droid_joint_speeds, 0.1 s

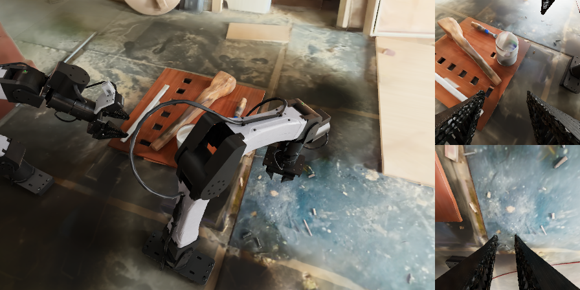R joints -30 108 89 -73 0 -35, 299 -471 118, -3 2 -100, 8 -100 -2, 30. L joints -55 76 60 -29 0 0, 215 -14 207, 40 -58 -71, -82 -57 0, 70. Camera -117 -481 776, 54 27 -80, 43 -90 -1

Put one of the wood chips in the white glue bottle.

[-0.32, 0.29, 0.24, 0.05, 0.00, -0.52, 0.68, 0.00, 0.00, 0.00, 0.00, 0.00, 0.00, 0.26]
